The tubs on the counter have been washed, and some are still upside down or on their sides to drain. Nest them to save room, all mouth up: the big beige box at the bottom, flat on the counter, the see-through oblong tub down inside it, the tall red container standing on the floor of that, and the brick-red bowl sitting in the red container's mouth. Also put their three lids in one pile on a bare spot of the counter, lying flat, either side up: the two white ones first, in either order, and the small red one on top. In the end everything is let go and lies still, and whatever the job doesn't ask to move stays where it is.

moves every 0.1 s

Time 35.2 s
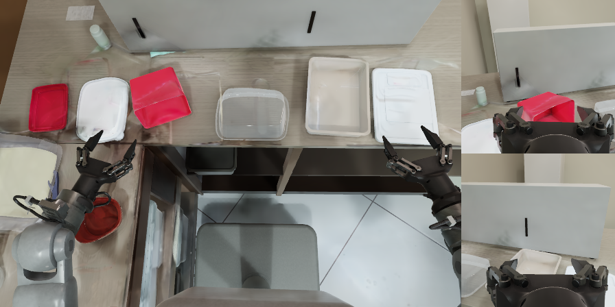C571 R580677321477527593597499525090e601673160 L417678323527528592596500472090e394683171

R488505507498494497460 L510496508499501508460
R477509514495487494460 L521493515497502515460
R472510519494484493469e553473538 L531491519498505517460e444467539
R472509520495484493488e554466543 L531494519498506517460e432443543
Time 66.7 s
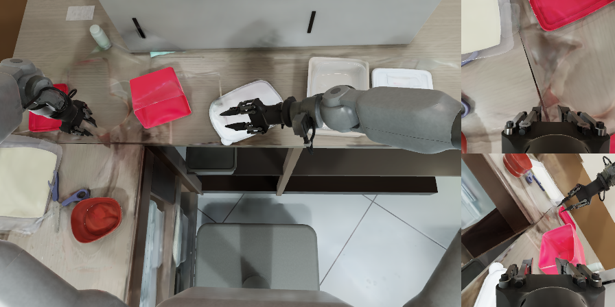C571 R475702338411543511469422554039e593605286 L378715339500600503527497596028e389583269

R466502507506496509500e494537513 L461505507500490501500e486518499
R465501507507497509500e494539512 L463505509500490501500
R466499510508501510500 L463505509501490501500
R467501510509503508500 L463505508500490500500
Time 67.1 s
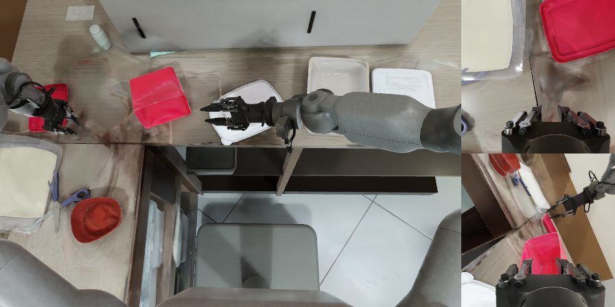C571 R461701342406530514479413544039e590617291 L364717341500600502513498599028e385591270

R466502507509504507500 L462505507500489500500
R465500508510505506500 L461505510500489501500
R478501502506503503500 L476503506500494501500
R483501502506505502500 L479502506501495501500e493515500
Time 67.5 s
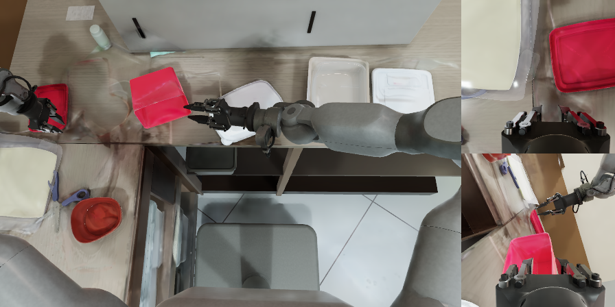C571 R451701346405521524488407533039e584624295 L352719344499600502501498600028e383598272

R484500508508508501500 L478502505500493500500e493519501
R480501501507506501500 L475503504500492500500
R487499498504503501500 L485501505501496501500
R490500498503502501500 L487500503500497501500
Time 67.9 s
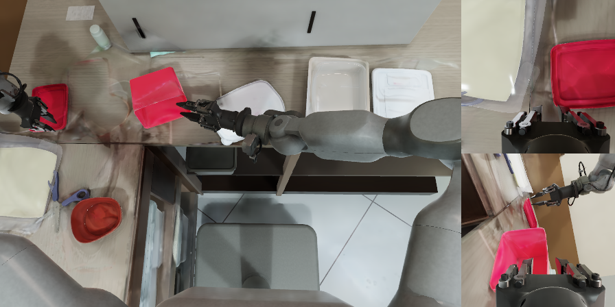C571 R445701348408518534491404526039e580627296 L345720345500600501493499600028e381604273

R491500503504504501500 L487501502500496500500
R490500502503504501500 L487501503500496500500
R491500500502503501500 L489501502500497500500
R492500501503502501500 L490501502500498501500
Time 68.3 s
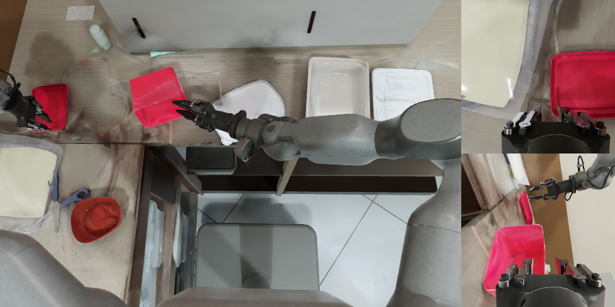C571 R442701350409515540493402521039e578629297 L341720346500600501489499599028e381608274

R493500501503502500500 L491501501500497501500
R493501502502502500500e499511500 L491501501e496510499
R493499501502503501500e499512500 L491500502500497500500e496512499
R497501502 L494500502
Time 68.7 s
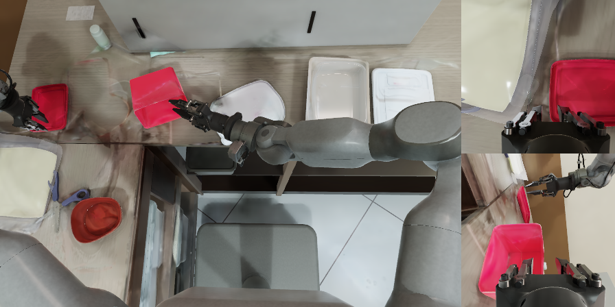C571 R440701351411513543494402518039e577632297 L338721346500600500485500599028e380611274

L496500502
L498500500
hold
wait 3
L499511500
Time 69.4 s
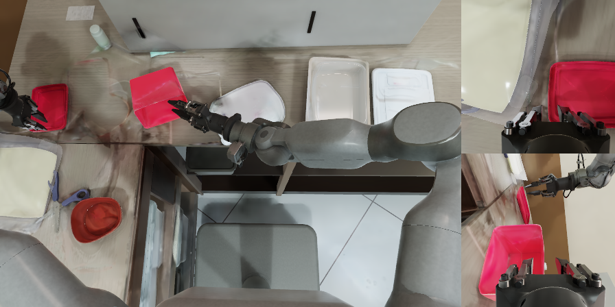C571 R440701350411513543494402518039e576633297 L338721346499600501485499599028e380612274

L499521500
R493502511 L500520499
R486504521 L501511502
R482505525 L502506504
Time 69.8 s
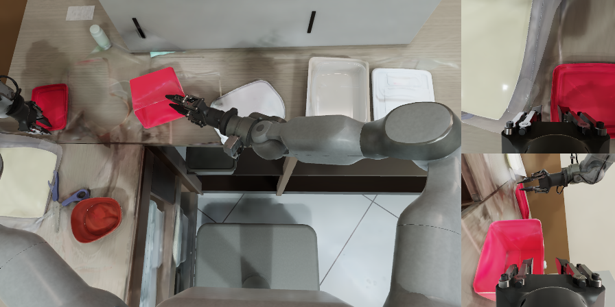C571 R436702356411513544495402518039e573635298 L337728346499600500484500599028e380616275

R482506524 L502505503
R487505517501499500487e490516501 L501504503500501500491
R491503510501499500487e497515499 L501504503500501500491
R497503505499500500465 L501503502500500500487
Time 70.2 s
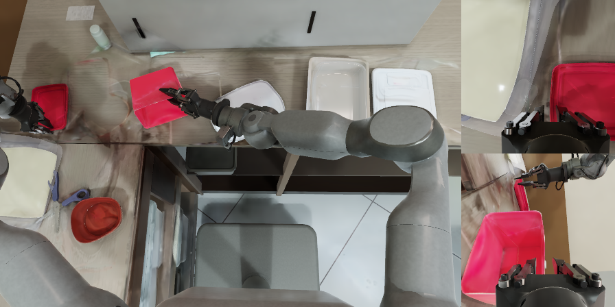C571 R432703362411512543495402517023e568639299 L337730346499600500484500599019e381618276

R499501502500500500471 L502502502501500500491
R499500500500500500483 L502501502501501500483
L501501500500501500486
Re504506498 L500501500500500500494
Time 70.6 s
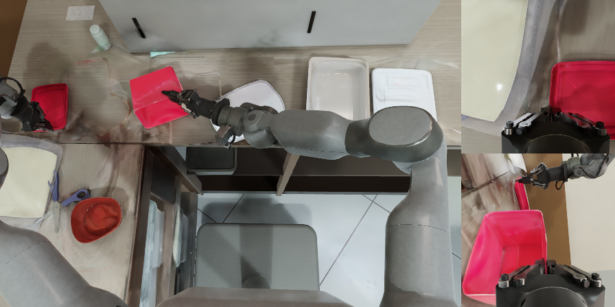C571 R431703362411513543494402517005e568639299 L338730346499600501485499599004e381617276

Re504506498
R502476501 L500489500
R501452500 L500477500
R500458502 L500477501e494488492
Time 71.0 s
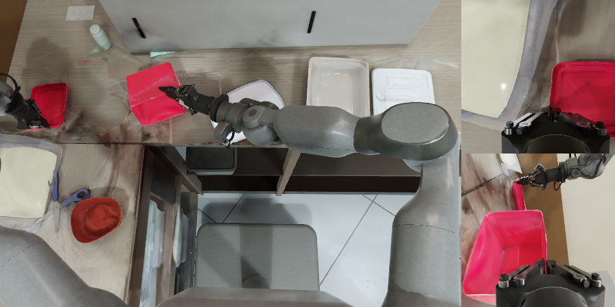C571 R431694362411513543494402518005e571636298 L337725346499600501485499599003e380615275

R500480502 L500486500e495494493
L503491501
L502491501
Re505508498 L501492500
